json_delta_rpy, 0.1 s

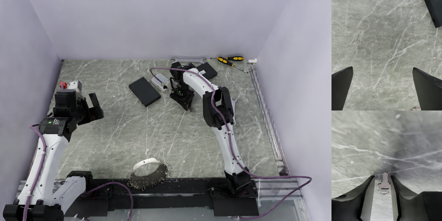R 414 -135 13, -1 -1 -100, 81 -58 -1, 24. L 261 286 196, 73 -3 -69, 18 -96 23, 88. Camera -175 7 957, 51 -3 -86, -1 -100 3

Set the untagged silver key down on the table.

{"right": {"position": {"x": 1.0, "y": -0.8, "z": 0.0}, "grip": 0.16}}
